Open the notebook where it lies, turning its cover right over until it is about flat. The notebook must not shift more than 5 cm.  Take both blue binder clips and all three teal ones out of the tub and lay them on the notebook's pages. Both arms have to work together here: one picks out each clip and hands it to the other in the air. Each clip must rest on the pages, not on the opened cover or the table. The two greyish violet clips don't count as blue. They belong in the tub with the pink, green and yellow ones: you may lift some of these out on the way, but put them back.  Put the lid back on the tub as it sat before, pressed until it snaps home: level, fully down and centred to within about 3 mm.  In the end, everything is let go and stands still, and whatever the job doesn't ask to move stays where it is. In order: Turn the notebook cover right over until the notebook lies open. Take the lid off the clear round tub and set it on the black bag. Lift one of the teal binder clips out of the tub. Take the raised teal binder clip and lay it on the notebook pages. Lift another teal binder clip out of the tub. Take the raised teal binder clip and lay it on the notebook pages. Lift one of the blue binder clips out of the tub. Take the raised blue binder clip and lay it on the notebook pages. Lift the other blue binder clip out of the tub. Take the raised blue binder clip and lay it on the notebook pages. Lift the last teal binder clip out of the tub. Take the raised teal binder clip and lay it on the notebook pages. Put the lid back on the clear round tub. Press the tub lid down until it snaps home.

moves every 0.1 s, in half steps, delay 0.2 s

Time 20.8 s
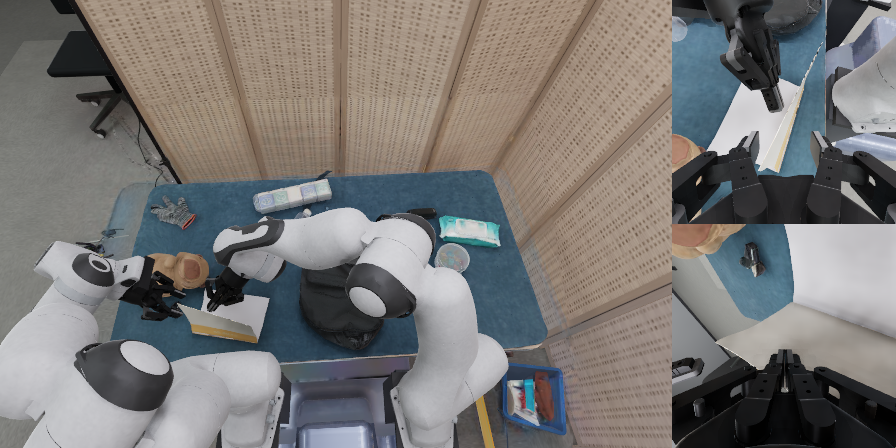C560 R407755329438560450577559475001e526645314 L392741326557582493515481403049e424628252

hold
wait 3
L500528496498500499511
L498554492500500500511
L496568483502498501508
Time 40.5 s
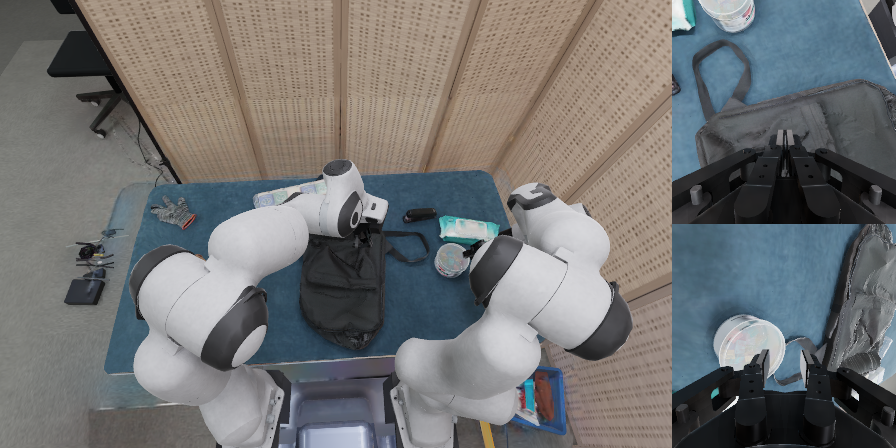C560 R608752367439579509420440494031e579628293 L530741372528595489466499406001e452627291

R530506510496516507500 L552502512497500493499
R546510503496520509500 L574512515497502493499
R531508501497512508500 L552514512
R524506504496512507500 L546506511
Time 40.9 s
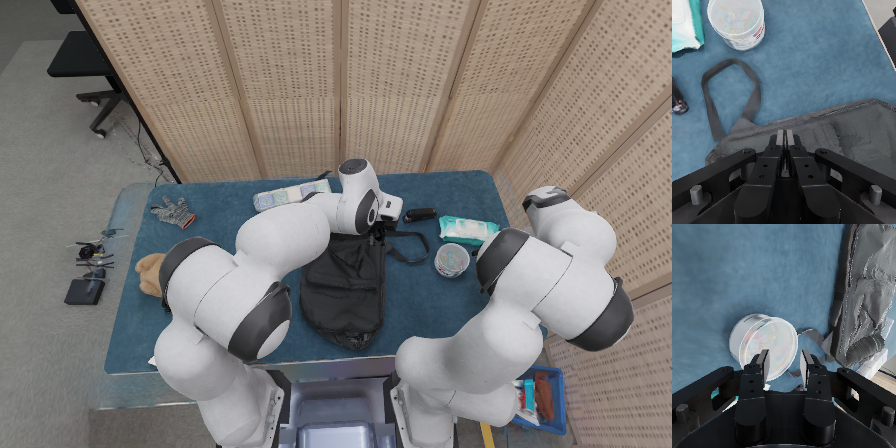C560 R615754367437576514424436505031e583630297 L541743375531594488466499406001e460630295

R529508507495516508500 L552502512499500494499
R542512506496520509500 L574510515e537526531
R528508501498512506500 L550514511e523520527
R517508504498508506500 L543506514499498497499
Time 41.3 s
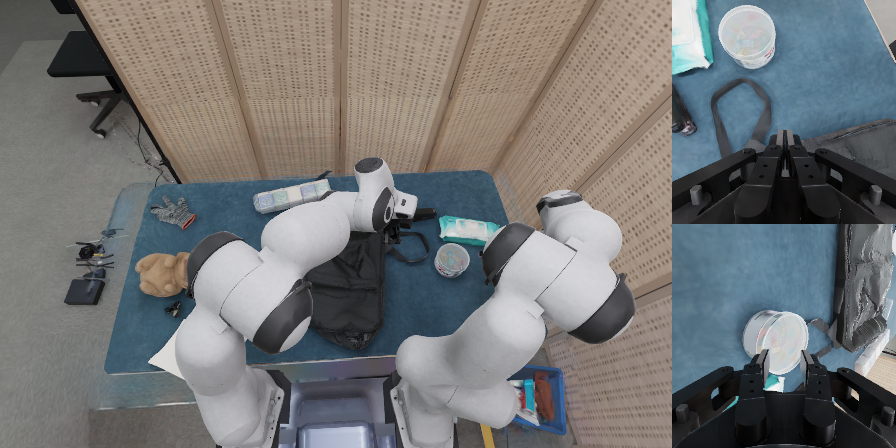C560 R621755367434573519429432515031e586632301 L553745377533593487466499406001e467633298

R515514507498512511500 L551502514
R528522504497516515500 L575510513498500496499
R521516501501508510500 L551514509
R508514505504502512500 L543508511498500496499
